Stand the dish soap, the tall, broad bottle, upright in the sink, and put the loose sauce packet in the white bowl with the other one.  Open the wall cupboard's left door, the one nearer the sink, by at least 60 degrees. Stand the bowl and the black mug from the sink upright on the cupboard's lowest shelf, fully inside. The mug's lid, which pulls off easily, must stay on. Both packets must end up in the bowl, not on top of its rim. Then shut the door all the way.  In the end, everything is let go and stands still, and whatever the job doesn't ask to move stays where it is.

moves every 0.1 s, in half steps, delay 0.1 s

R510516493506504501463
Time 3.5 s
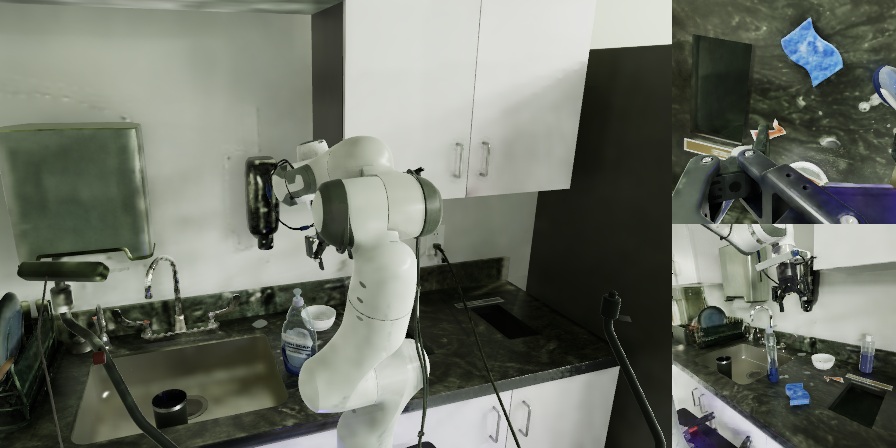C517 R499630565520598502411518458088e515555448

R518530488508506502463
R535554480515512505465
R550566467520516506480
R555562460522516505495
R559560452525516503500
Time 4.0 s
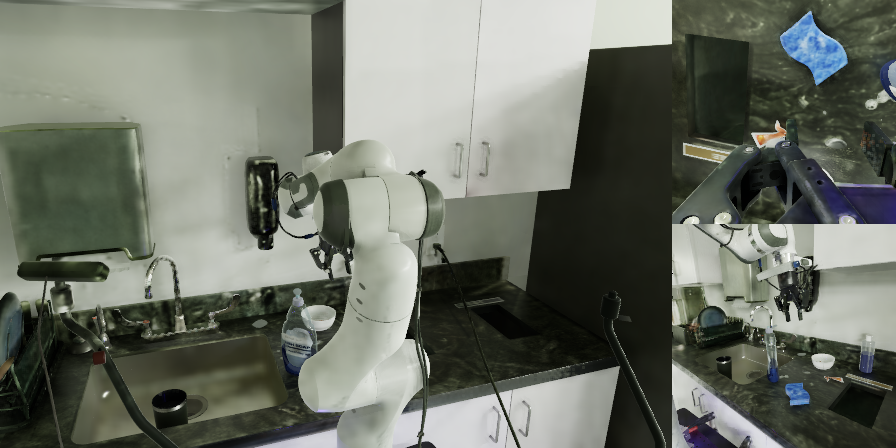C517 R503640565517598506409518464051e516556445

R558560450528518503500
R558564450529518505500
R544544457524514504500
R545546459522516505500
R547550465524518504500
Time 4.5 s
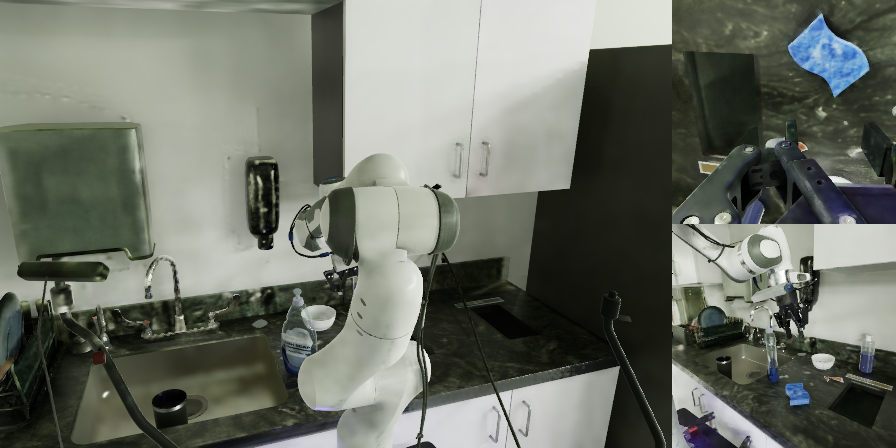C517 R511652560515598516405519474051e519557435

R553562468527520504500
R544546472521516503500
R541550476519520504500
R541552483520522506500
R543558489523524506500
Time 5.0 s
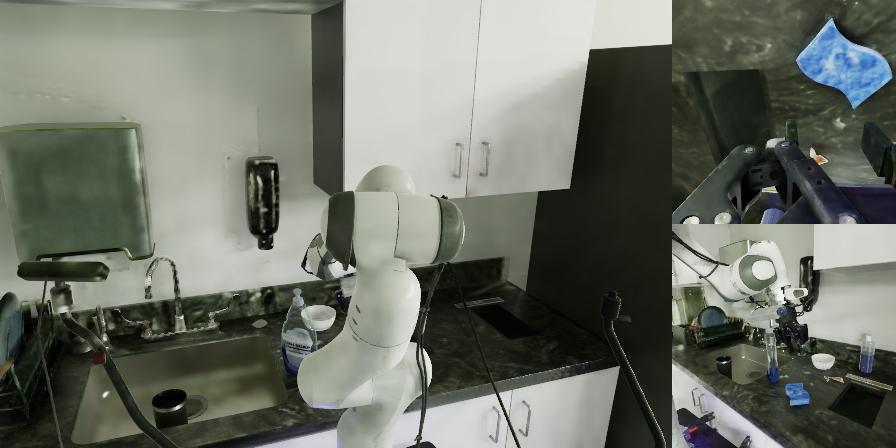C517 R518663557514596524403518485051e519558431

R543570501522530507500
R541578512520534509500
R531562515512528507500
R523564535507530507500
R516564554504532507500
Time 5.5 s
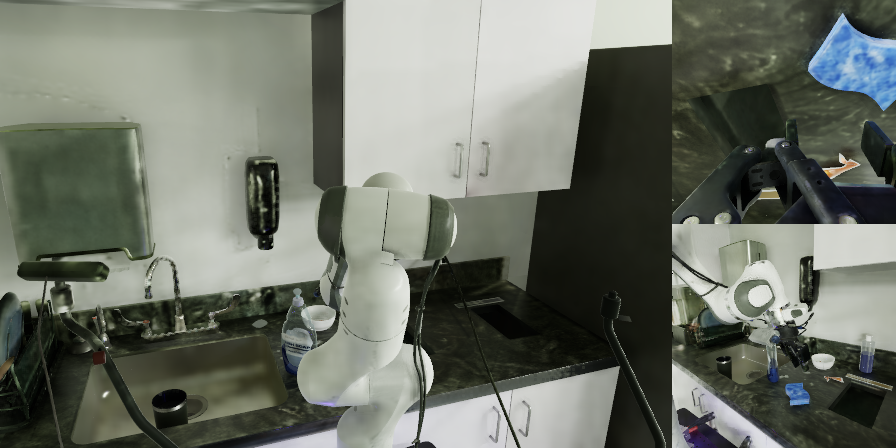C517 R524675558513593533401512504051e517557436

R512548552503526505500
R507544569500526504500
R501540585497528507500
R497534588497530507500
R489530597495530508500
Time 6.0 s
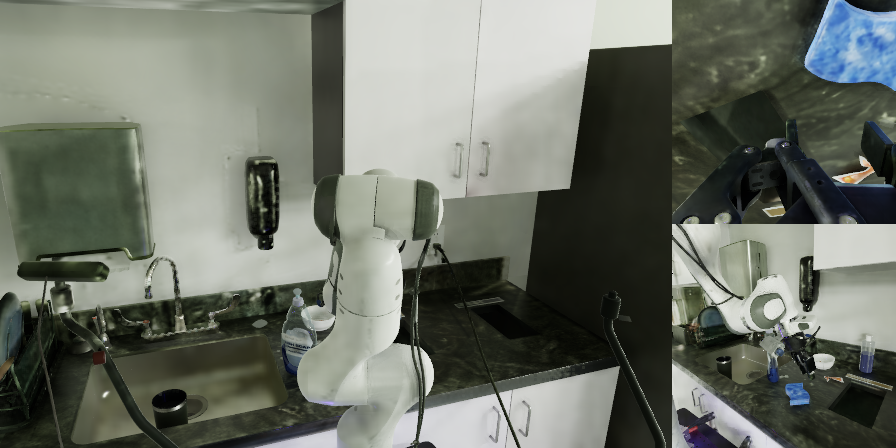C517 R524683566513594532402507520051e515555453

R480528601492530510500
R476526606490532511500
R478518581491524508500
R472514582488522508500
R469510584487524509500
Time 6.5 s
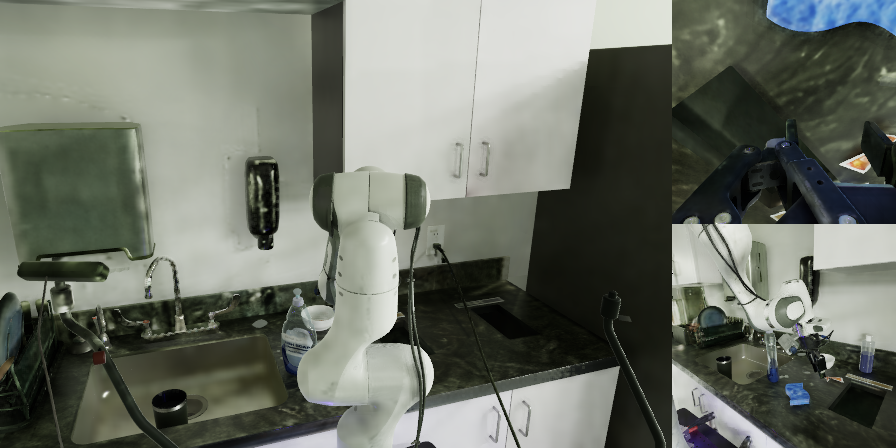C517 R522687581513596526406503535051e513558471

R464506592486526511500
R469504577489520509500
R471506573491518508500
R475508564490518507500
R474506560490518507500
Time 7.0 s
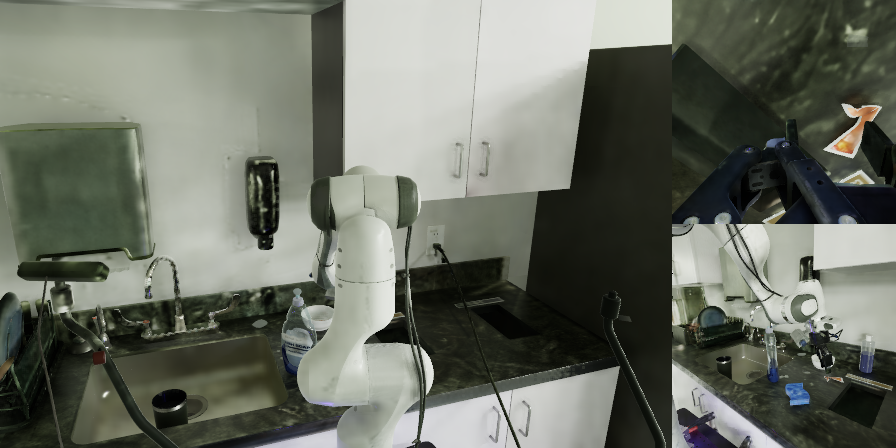C517 R517688594510598519410501544051e511562483

R474502555490516507500
R477502549493514507500
R482502535494512506500
R485502529496510505500
R485500524495510503500
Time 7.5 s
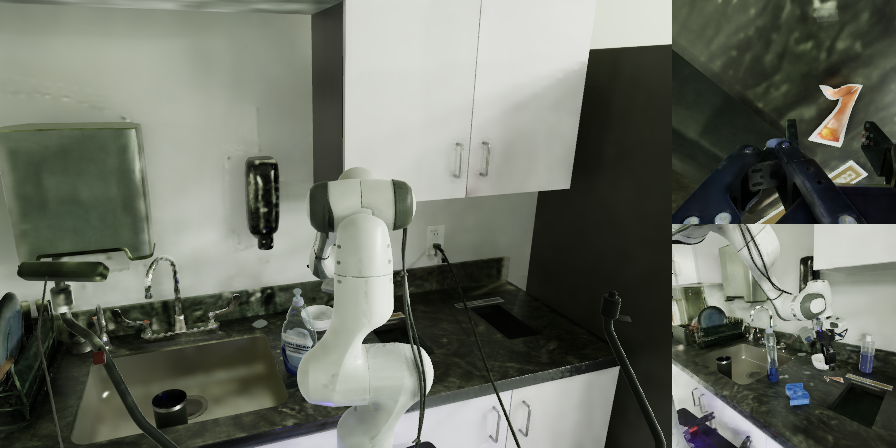C517 R515689601509599515413500550051e510565490

R483498525495510503500
R481498526494510506500
R481498526494510506500
R485500524496510505500
R487500520495508503500
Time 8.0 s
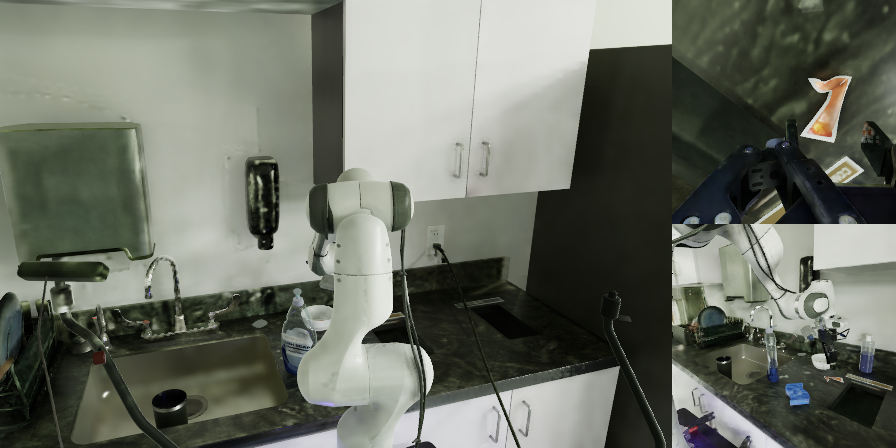C517 R514689604508599513415500552051e510567493

R488500515497506502500
R489498509497506502500
R490498507498506504500
R489496505498506504500
R490496507498506504500
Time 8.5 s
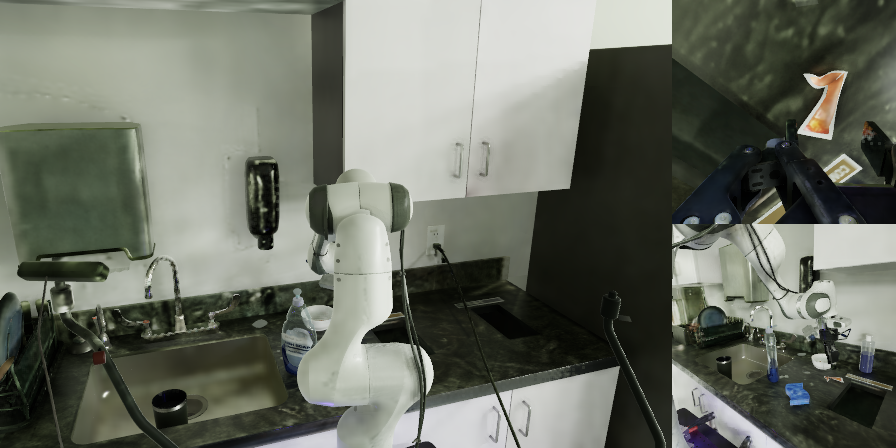C517 R513689606508599512415500553051e510568495

R492496505
R494498506
hold
hold
hold
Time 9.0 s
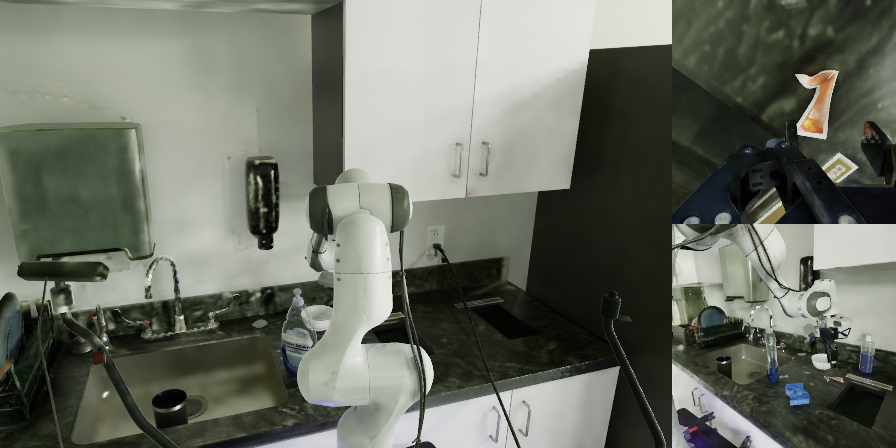C517 R512689607507599511417500555051e509568495

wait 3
R502516499
R503532501
R505556504500502500500
R505572508
R506572513
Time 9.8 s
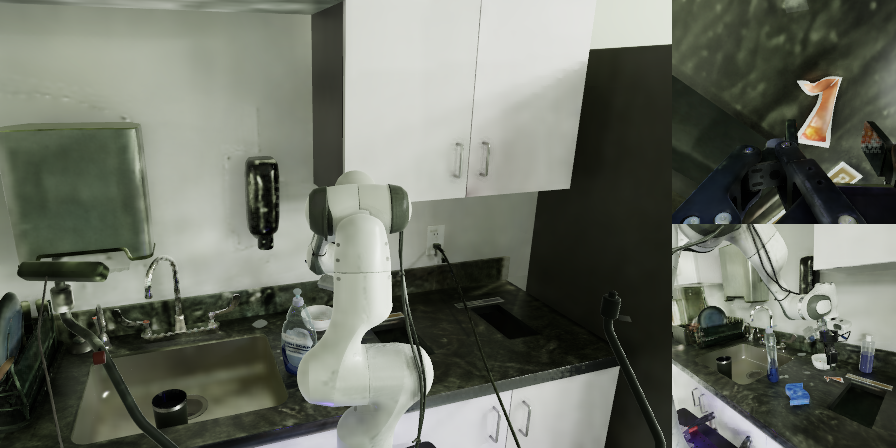C517 R512693606507599509417500556051e509569497

R507564515504502500500
R509548513
R509534513
R510526512
R510522512
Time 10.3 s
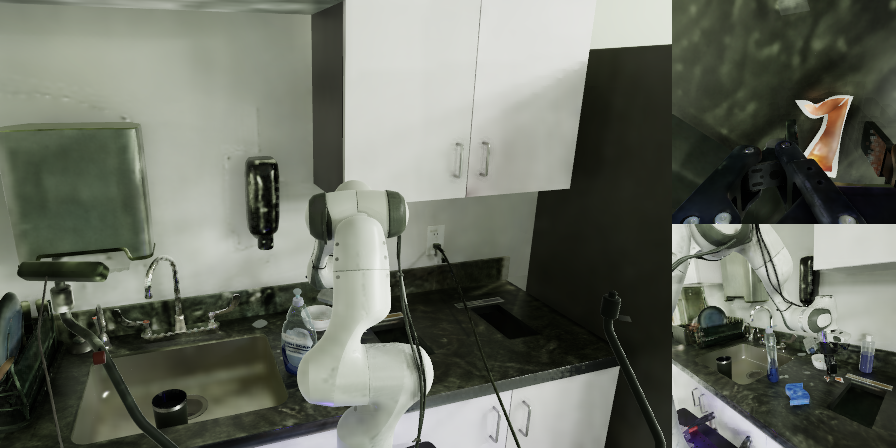C517 R512704607507599509417500556051e509574503

R511516510
R511510510
R510504508
R510502508
R510500508504500500460
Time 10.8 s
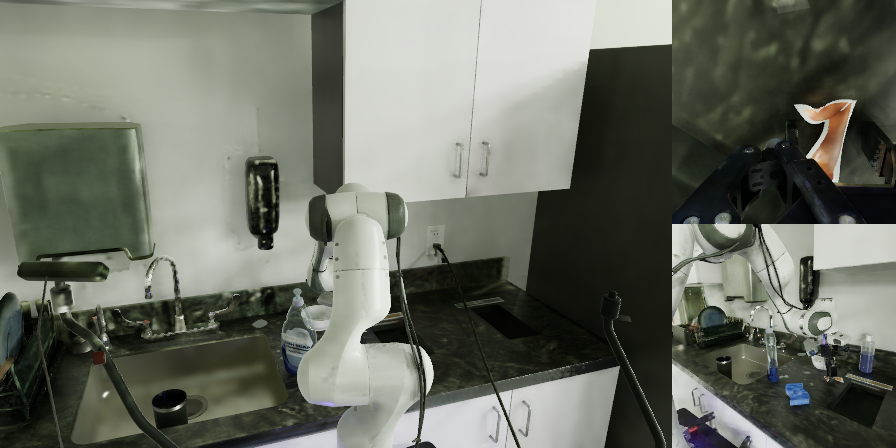C517 R512706607507599509417500556051e509575505

R512500507503500498460
R510502505502500499460
R507502503502500499466
R503502501502500499475
R500502500500500500475
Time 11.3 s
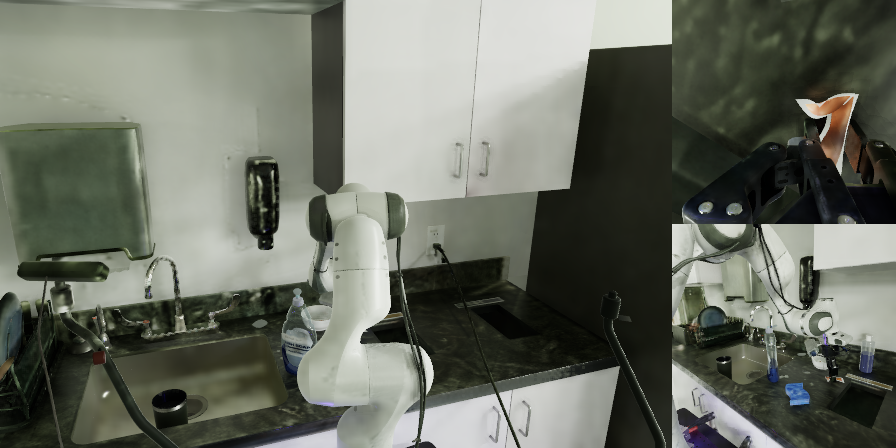C517 R513706609507599510418500557025e509575505

R499502498500500500475
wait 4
R499482498
R499464498
R501430497
R500398496
R499388491
R497390485
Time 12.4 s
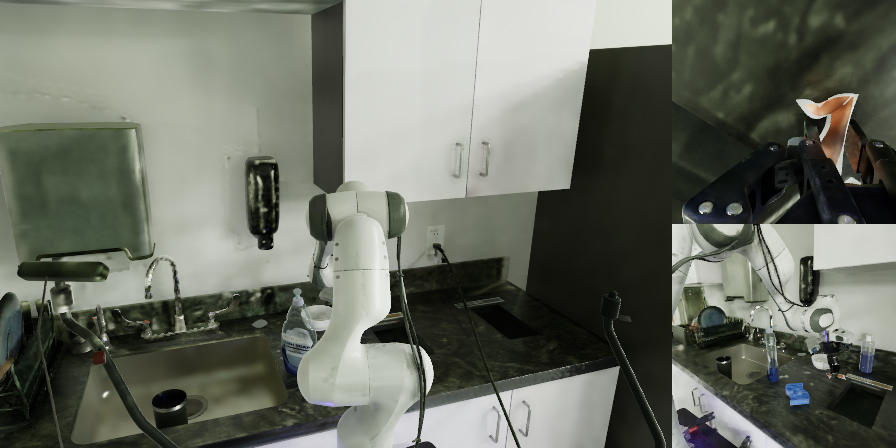C517 R513701610507599512418499557025e509574503

R498418482
R498448482
R498470482
R498482482
R498482482
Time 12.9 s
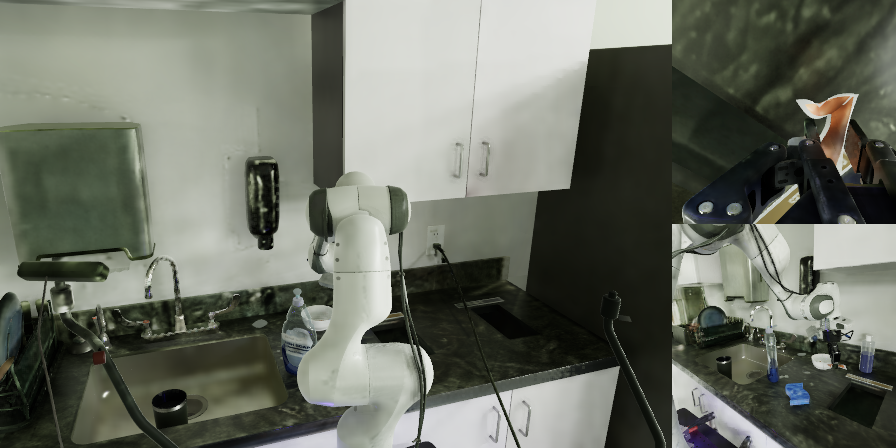C517 R513691611507599512418499557025e509570498

R499482484
R500482486
R500482488
R501486490
R500494493
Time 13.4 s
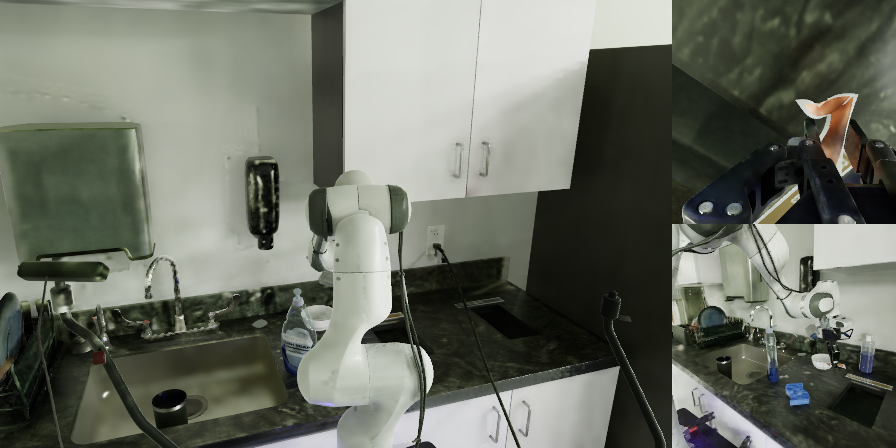C517 R513689609507599511418500557025e509569497

R500502493
R500506496
R499506498
hold
R500500504
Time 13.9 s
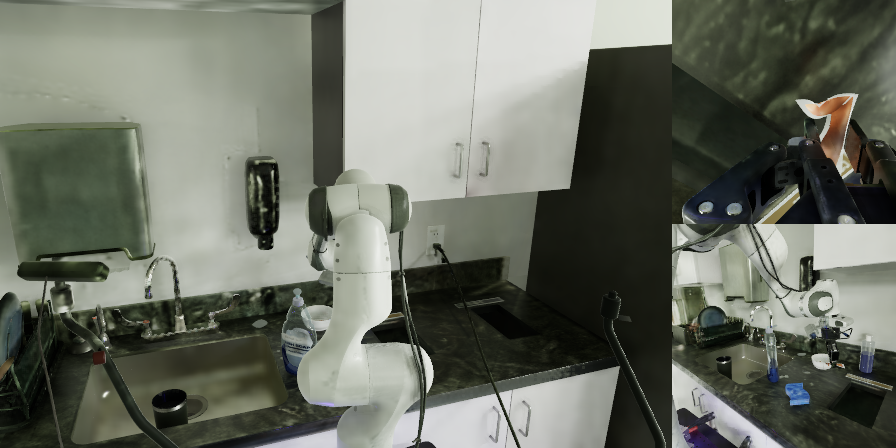C517 R513689608507599510418500557025e509569496

R500500504
R500500504
R499500506
R500500504
hold
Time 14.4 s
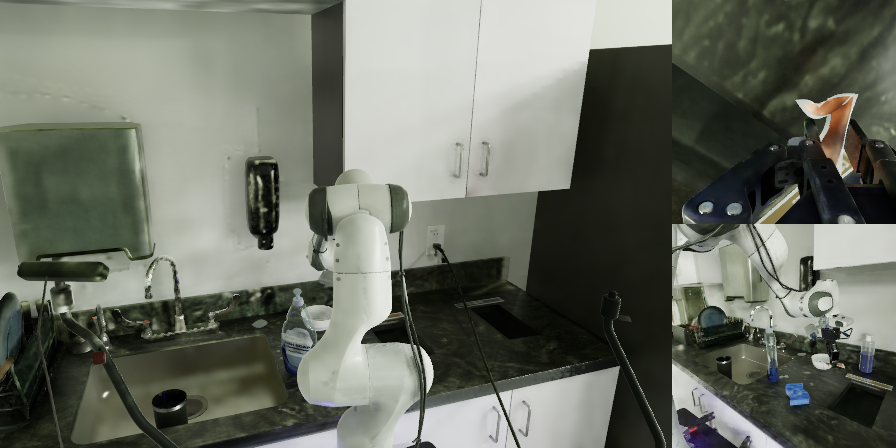C517 R513689608507599510418500557025e509569496

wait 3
R483510504
R468520506500496500490
R445522514
R426524522500494500490
R416516536499494498490
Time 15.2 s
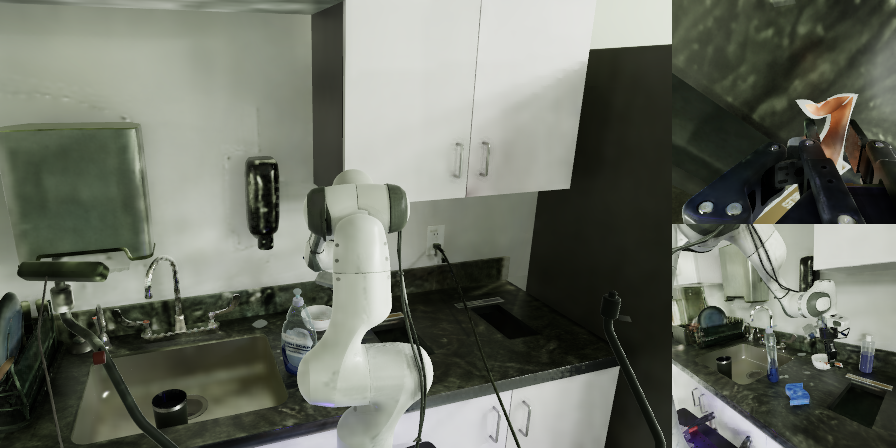C517 R509689608507599511416499555025e508569496

R410504549499496498490
R427500552
R429494556497500499490
R430492557496500498490
R438494552
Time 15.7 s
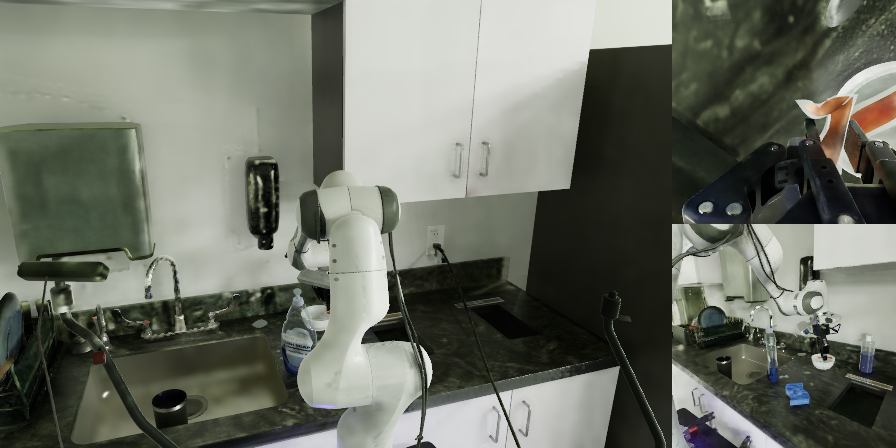C517 R494688613505599513413498549025e504571499

R440500551496502498490
R443506549
R455522541496502498490
R465536537
R478550529496504498490
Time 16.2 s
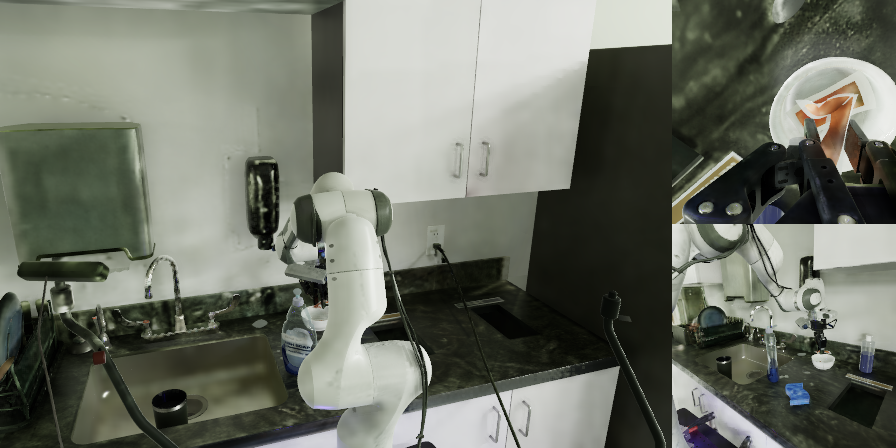C517 R484686619505599513411498546025e501574503

R487556525496506498490
R493548522498506497490
R494542523499508498490
R493536522501508497490
R494532520502508499490
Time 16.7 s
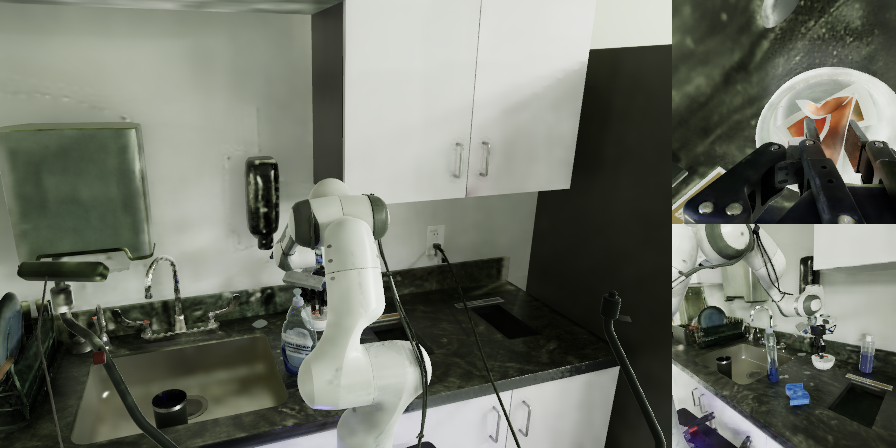C517 R482693619505599511411500545025e499578506

R494526520502506499490
R496526519501506497490
R495528518501506497490
R495532518501506497490
R495530518501506497490
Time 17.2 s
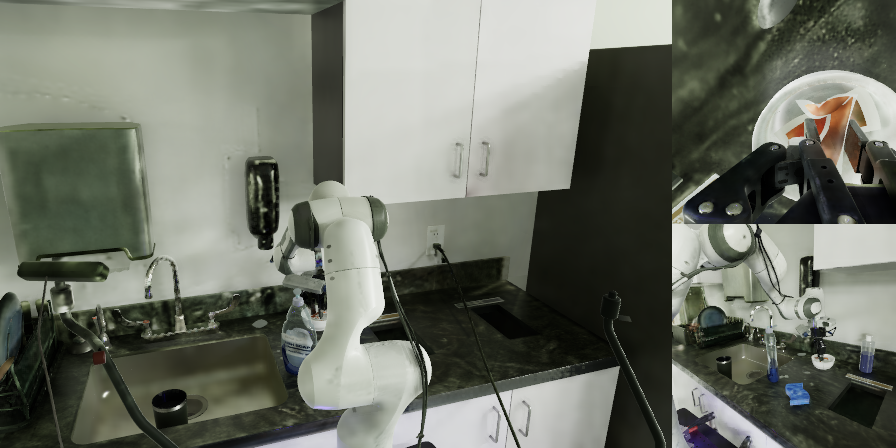C517 R482696620505599511411499546025e499579507

R496526517501506497490
R496520517501506497490
R498516518501506497490
R496514517501506497490
R496514517501506497522
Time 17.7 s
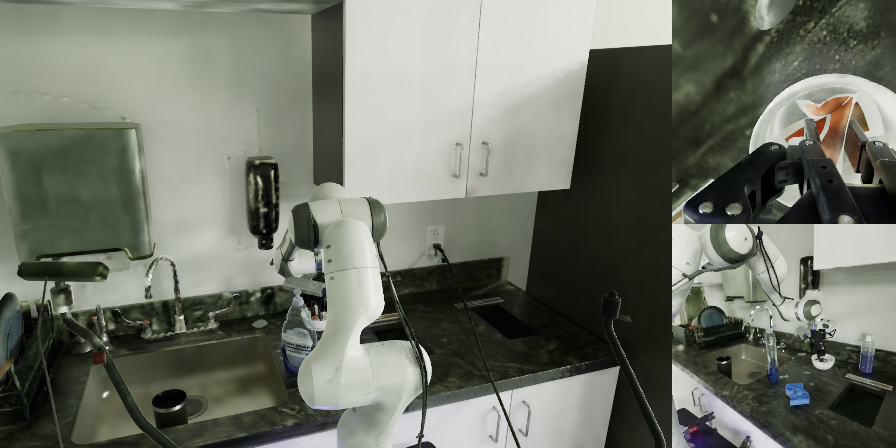C517 R482698620505599511411499546025e499580508

R496512517501506497522
R500510514501504497522
R501506509501502497514
R503500505
R504496500
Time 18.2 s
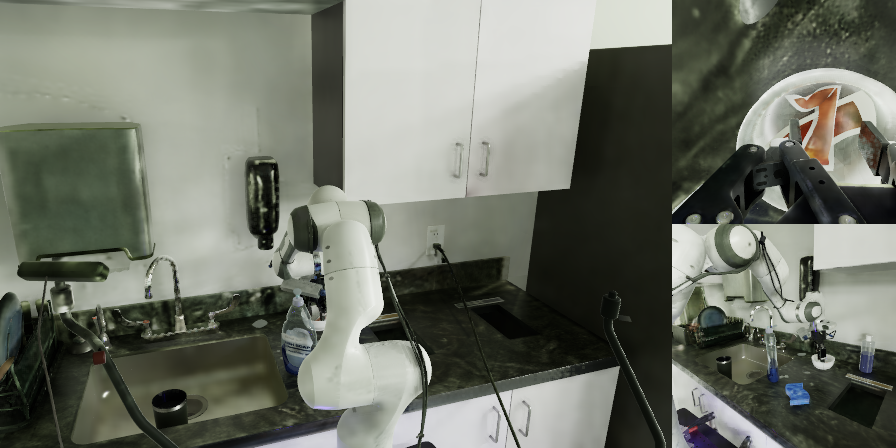C517 R481700622506599512412500548047e498582510

R504494495
R504496495
R503496493
R503496493
R501496494
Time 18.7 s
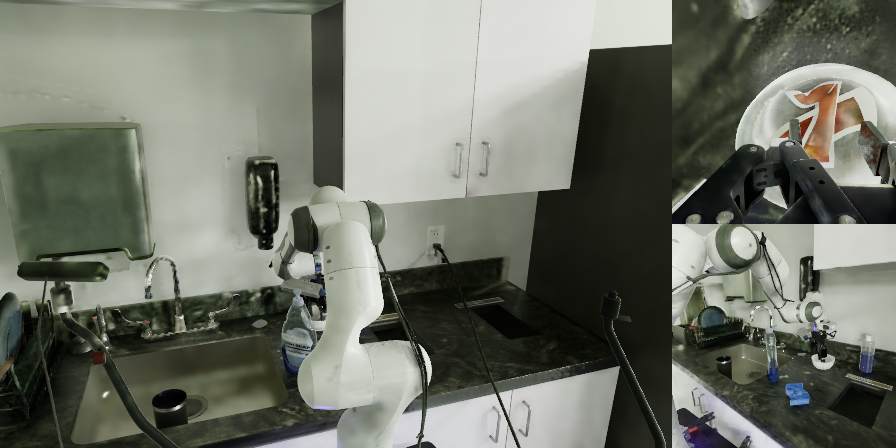C517 R481700623507599512413500548047e499582511

R501496494
R500496496
R500496496
R500496496
R500494496
R502496496
R502496496
R502498496
R502500496
